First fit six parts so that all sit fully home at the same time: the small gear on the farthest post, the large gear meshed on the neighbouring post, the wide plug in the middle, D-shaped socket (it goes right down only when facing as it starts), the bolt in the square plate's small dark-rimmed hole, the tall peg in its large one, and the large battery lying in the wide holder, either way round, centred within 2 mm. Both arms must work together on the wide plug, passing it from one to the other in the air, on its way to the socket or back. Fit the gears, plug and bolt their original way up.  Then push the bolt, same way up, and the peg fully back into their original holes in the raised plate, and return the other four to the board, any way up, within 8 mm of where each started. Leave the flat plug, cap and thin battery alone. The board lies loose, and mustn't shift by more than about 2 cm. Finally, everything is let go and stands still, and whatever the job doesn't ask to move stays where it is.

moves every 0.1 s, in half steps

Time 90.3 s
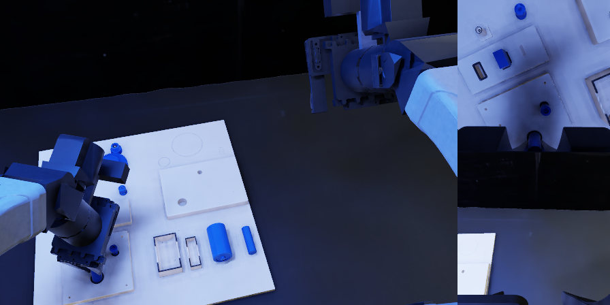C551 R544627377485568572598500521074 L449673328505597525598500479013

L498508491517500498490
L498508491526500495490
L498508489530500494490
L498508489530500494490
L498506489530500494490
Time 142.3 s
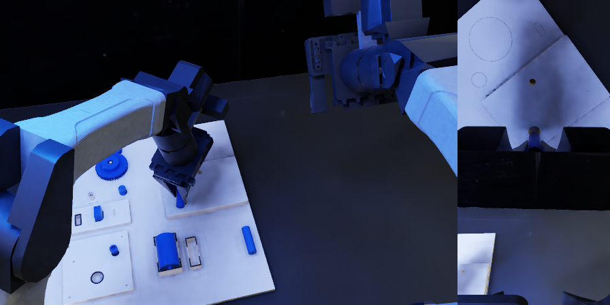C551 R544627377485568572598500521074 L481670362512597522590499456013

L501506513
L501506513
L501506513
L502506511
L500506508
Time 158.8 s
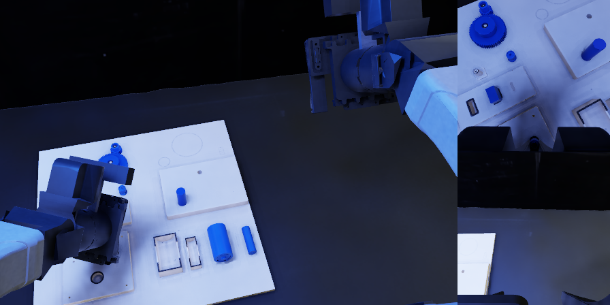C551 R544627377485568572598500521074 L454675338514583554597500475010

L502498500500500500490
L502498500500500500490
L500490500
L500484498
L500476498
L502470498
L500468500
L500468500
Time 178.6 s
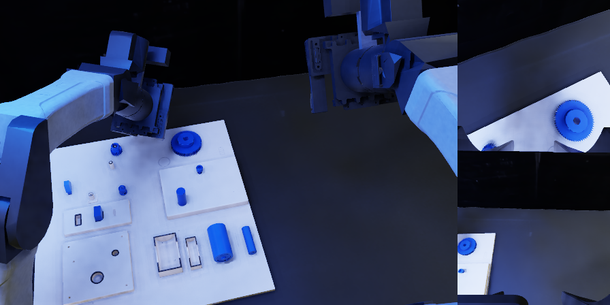C551 R544627377485568572598500521074 L464669396513581557598500478050

L421464497509480498500
L420462501511480498500
L428466502513482499500
L448468503511486498500
L464482504511490498500
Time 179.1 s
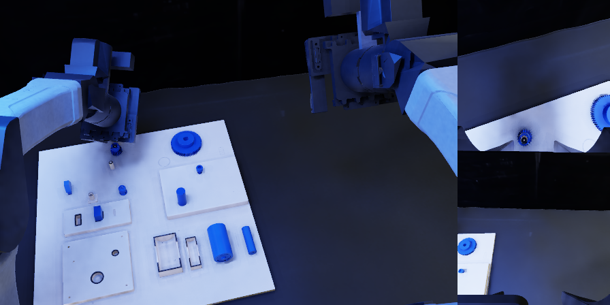C551 R544627377485568572598500521074 L450671394506582557599500489050

L478488507511494498500
L483494504511494498500
L484490507511496498500
L488488510511496498500
L491484512511496498500
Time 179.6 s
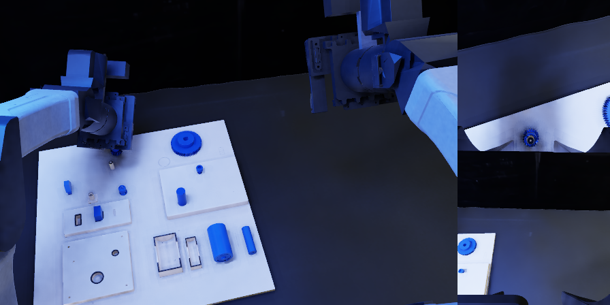C551 R544627377485568572598500521074 L447675394506581559600500491050

L493486513508496500500
L494492509506496499500
L492496507504496499500
L493502505
L493504503
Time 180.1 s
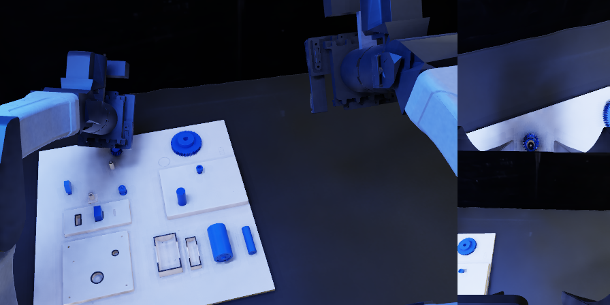C551 R544627377485568572598500521074 L447675395506579561600500491050

L493502503
L492504500
L492502498
L492502498
L492502498
L492502498
L492502498
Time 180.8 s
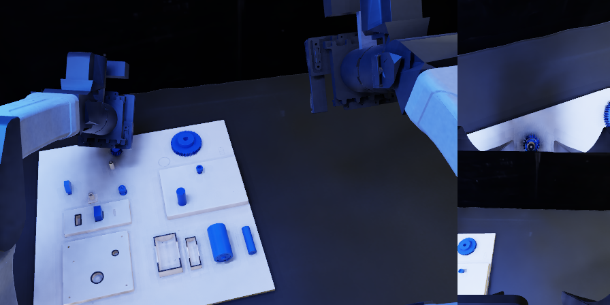C551 R544627377485568572598500521074 L447675395506579561600500491050

L494500499
hold
hold
hold
hold
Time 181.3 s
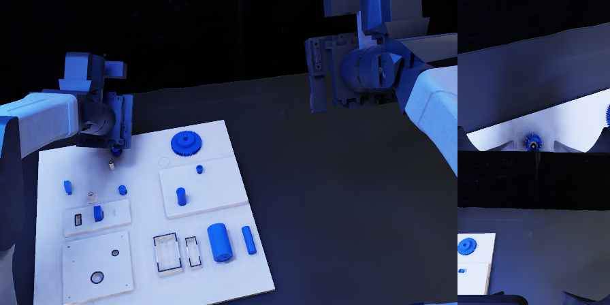C551 R544627377485568572598500521074 L447675395505579561600500492050

L500500500500500500460
L500500500500500500460
L500500500500500500463
L500500500500500500485
L500500498500502500488
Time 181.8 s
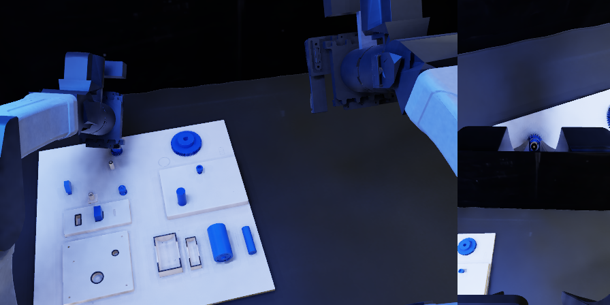C551 R544627377485568572598500521074 L446675395505579561600500492012

L500500498500502500488
L500500498500502500488
L500492498
L500484498
L502476498
L502468498
L500460498
L500452498
L502444500
L502438500
L502434500
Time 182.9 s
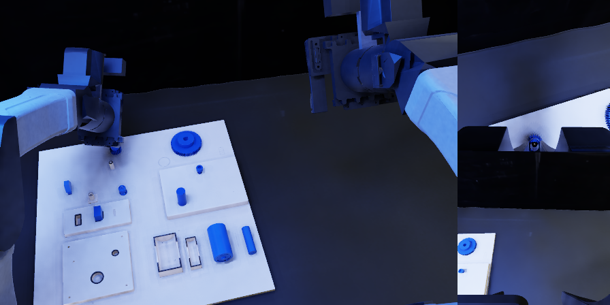C551 R544627377485568572598500521074 L446673395505580560600500492012

L502432500
L510426500
L517420498504506499490
L530426494504508499490
L541432493506510499490
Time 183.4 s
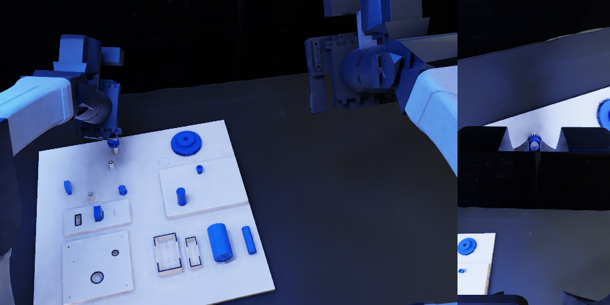C551 R544627377485568572598500521074 L447668394505580559600500492012

L567444486506518499490
L586454480506522499490
L580460481506520499490
L579474479504520499490
L571488477504518501490
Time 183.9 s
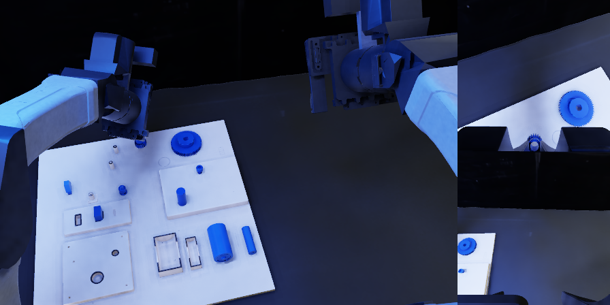C551 R544627377485568572598500521074 L461665391512580559598500480012

L560494479504516501490
L546504488506512499490
L531508499509508498490
L521510507511504498490
L518508510509504498490
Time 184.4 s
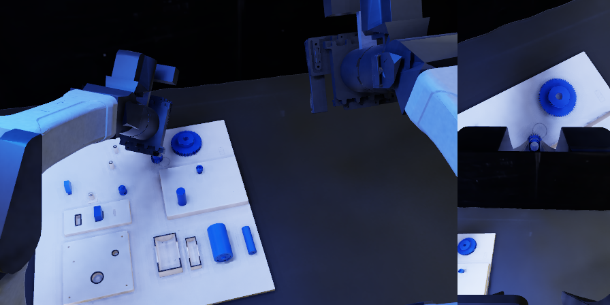C551 R544627377485568572598500521074 L468671387515581556597500474012

L516506512509504498490
L516506512508504500490
L515514507506504499490
L513518505
L511514505
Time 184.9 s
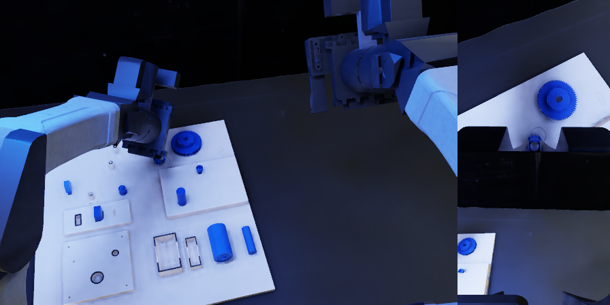C551 R544627377485568572598500521074 L469673387516580558596500473012

L511510507
L511506507
L511506507
L509508504
L510506502
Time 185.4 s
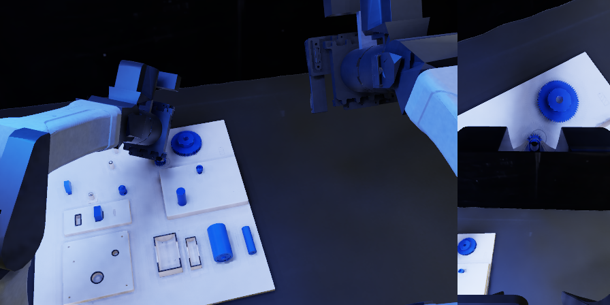C551 R544627377485568572598500521074 L469675388516579559596500473012

L510504502
L510502502
L510502502
L508502502
L508502502
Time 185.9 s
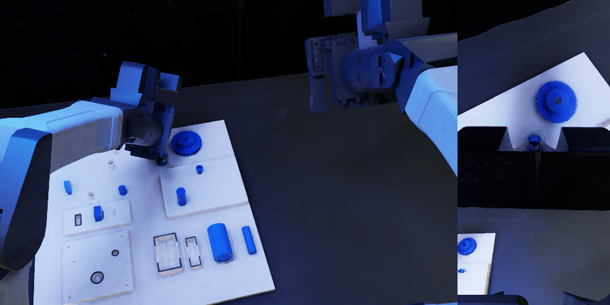C551 R544627377485568572598500521074 L470675388517579559596500473012

hold
hold
hold
hold
L500496500500500500524
L500494500500500500524
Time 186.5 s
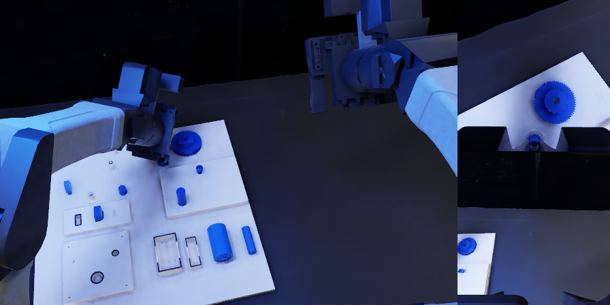C551 R544627377485568572598500521074 L470675388517579559596500472023

L500482500500500500522
L500470500
L500456500
L500440500
L492426498504496499500
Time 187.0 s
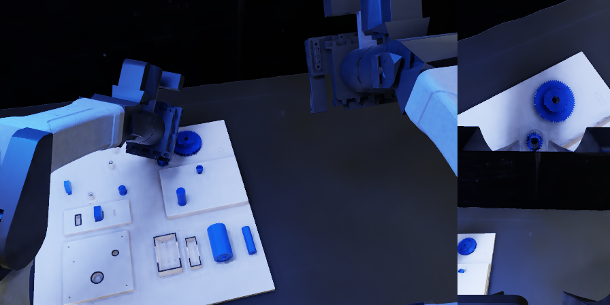C551 R544627377485568572598500521074 L470674388517580558596500472036

L485418493506494499500
L471426473513486499500
L460436460519480498500
L446458439525470497500
L440470438529466498500
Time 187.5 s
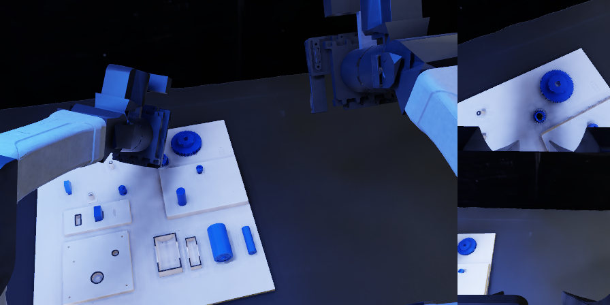C551 R544627377485568572598500521074 L465668378512577563598502479036

L452470465530470496500
L456460476536468496500
L456454478542466495500
L462458477536470496500
L455460474536468494500
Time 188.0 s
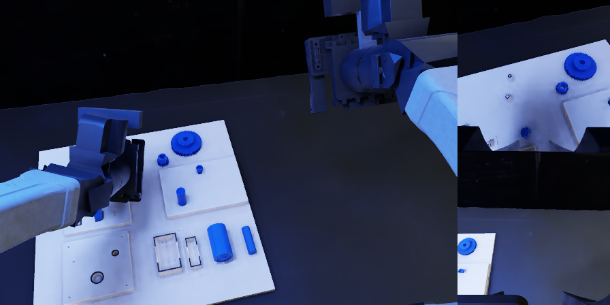C551 R544627377485568572598500521074 L456669367500568574600505495036

L453460471538466494500
L459464472534470493500
L457468470534468495500
L461470475534470493500
L466474478530474494500
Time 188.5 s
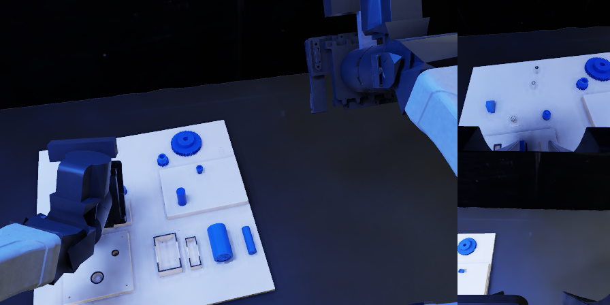C551 R544627377485568572598500521074 L449669358489557582599504510036

L472486488524480495500
L484494500522484495500
L487502501517486496500
L489502502515488495500
L492502507513492497500
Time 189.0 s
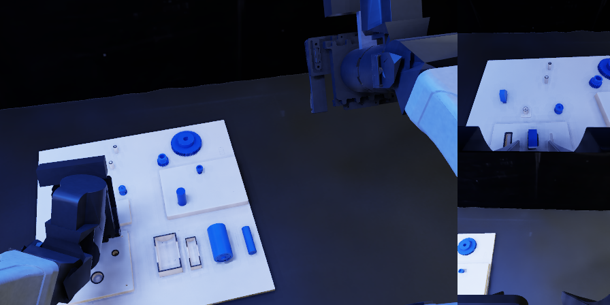C551 R544627377485568572598500521074 L445672355482550585598503519036

L496500507511494496500
L498502510509494496500
L498502508507496495500
L498504508507496495500
L499502506507496497500
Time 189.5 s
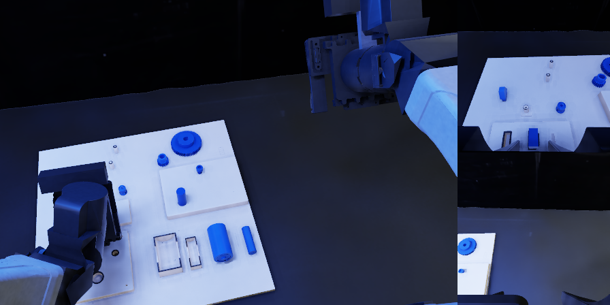C551 R544627377485568572598500521074 L445675355482549585598502520036

L499500506507496497500
L499494506507496497500
L499490506507496497500
L499490504505496497500
L497492503505496497500
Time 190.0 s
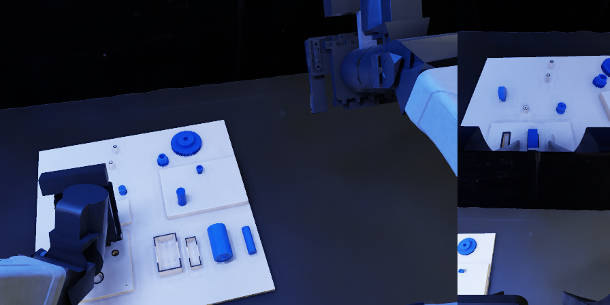C551 R544627377485568572598500521074 L445675355481548586598502520036

L498494502
L498494502
L498496500
L500496500
L500496500
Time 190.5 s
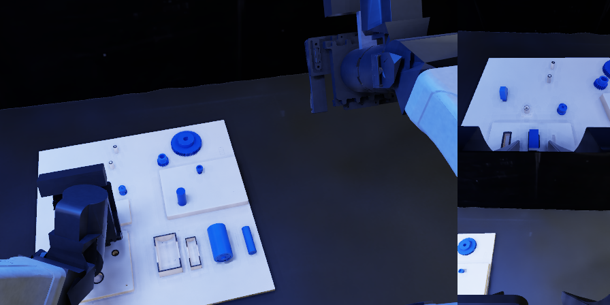C551 R544627377485568572598500521074 L445675355481547586598501522036

L500496502
L500496502
hold
hold
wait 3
L502500500498502500463
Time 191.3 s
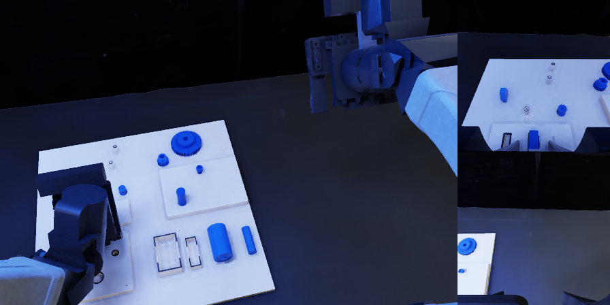C551 R544627377485568572598500521074 L445675356481546586598500522029

L502500500498502500463
L502500500498502500478
L504502501498502500491
L504502501498502500491
L502502500498502500491
R477510501502486502500 L502494500
R454520502505470505500 L502488498
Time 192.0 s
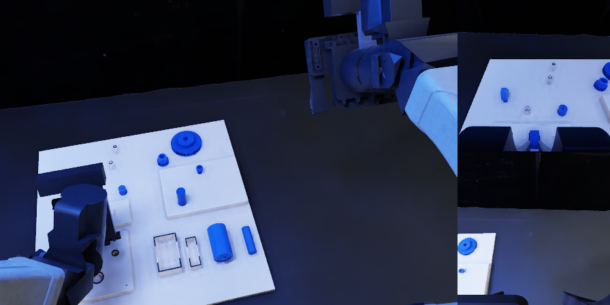C551 R544627377483567572597500522074 L445674355480547586598500522009

R434530502507458508500 L502482500
R424534502508450508500 L502480500
R421528505510448510500 L502480500
R420522509514448511500 L500478500
R418524510514448511500 L500478502
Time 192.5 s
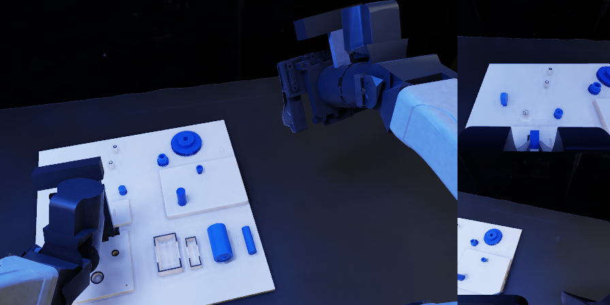C551 R533633376464565567589504545074 L445671355482546587598500520009

R416528508512446511500 L498480500
R416530508510446510500 L503468505500508502491
R419530507512446511500 L507456508500516502491
R419530505512446511500 L513456515500528502491
R420530503512446511500 L520464521499538504491
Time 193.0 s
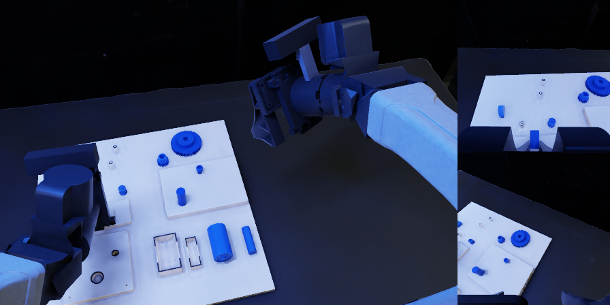C551 R518640378440559553570507571074 L446662358489544589599498513009

R420528503512446511500 L527484518495546505491
R420530501513446513500 L531498515494552507491
R420530499511446513500 L535500518495554505491
R421530497511446513500 L536500520497554505491
R421528497511446513500 L538500523499554506491
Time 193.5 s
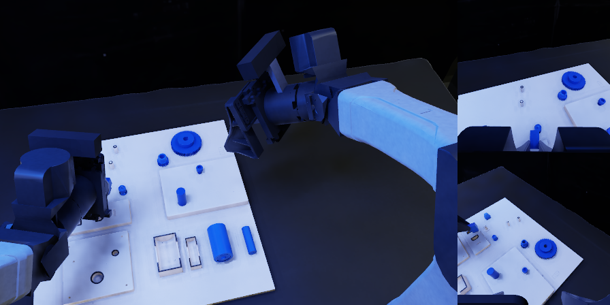C551 R505649378423554534545508589074 L450660361514546588599499485009

R422520499515446514500 L538498521499556504491
R421512505517448514500 L538498521499556504491
R420506509519448516500 L538498521499556504491
R419506507519448516500 L539500519499556504491
R421512503517446516500 L537502516499556504491
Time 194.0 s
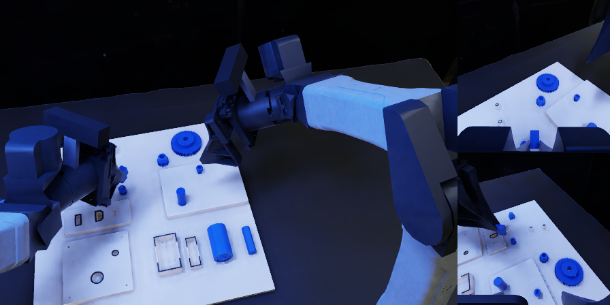C551 R491655378413548512516506598074 L456658366540546580589500455009

R424516502515446516500 L534504514499554504491
R425518498513446515500 L534504512500554502491
R449512491508462512500 L534506512498554502491
R472506486505476507500 L533506509498554502491
R489498485501486504500 L533508509497554503491
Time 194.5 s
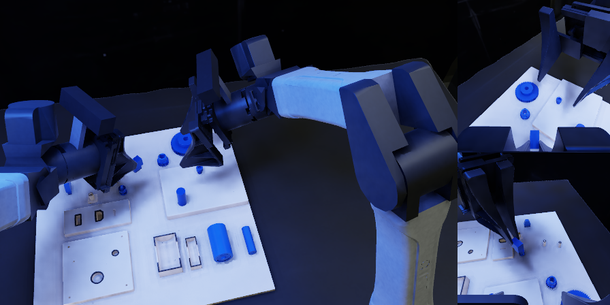C551 R481658379410543494494500600074 L461657370561545566573501432009

R494496490501492504500 L531508507497554503491
R495496495499494504500 L532510505496554501491
R495498495499494504500 L528512504496552501491
R495498497 L529514500496552501491
L531516497494552501491
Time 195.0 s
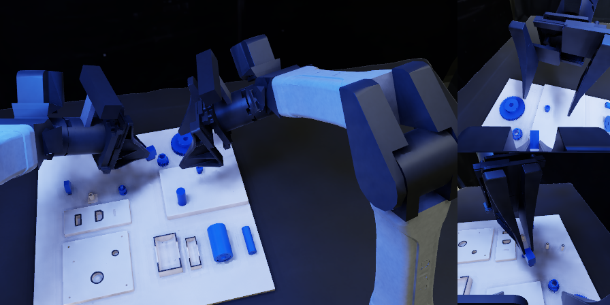C551 R480658378409541491490499600074 L467655375579545542546503411009

L523516491494540501491
R500504500 L521518488494536501491
L520518486494534501491
L520516494494534501491
L519516496494532501491
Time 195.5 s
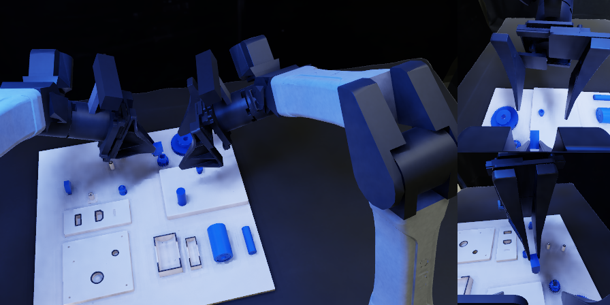C551 R480658378409541490490500599074 L470655377585546525526503404009

L520516492494532501491
L523516491494532501491
L519518488494528501491
L514518485494520501491
L510518482492512498491
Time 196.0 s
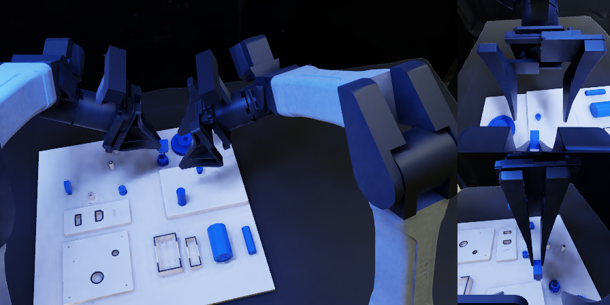C551 R480658378409541491490500599074 L472654378588546512512503401009

L507518485494508499491
L506516493496506499491
L504516499
L504514501
L504508501
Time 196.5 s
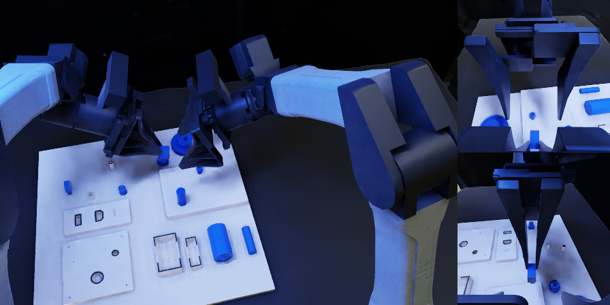C551 R480658378409541491490500599074 L472657377588546508509500400009

hold
L502496502
hold
hold
hold
hold
